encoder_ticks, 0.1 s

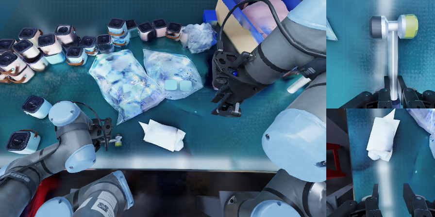R joints -50 -62 -118 -81 101 -45, 309 -148 307, 0 26 -97, 100 -9 -2, 36. L joints -63 -72 -155 -43 90 109, 272 290 22, 0 0 -100, -99 -11 0, 13. Camera 80 5 747, 44 1 -90, 1 -100 0
1480,1344,711,1127,3202,1539,36,1326,1225,286,1564,3072,3293,13

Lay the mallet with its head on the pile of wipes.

1480,1344,711,1127,3203,1538,36,1320,1287,318,1469,3072,3287,0
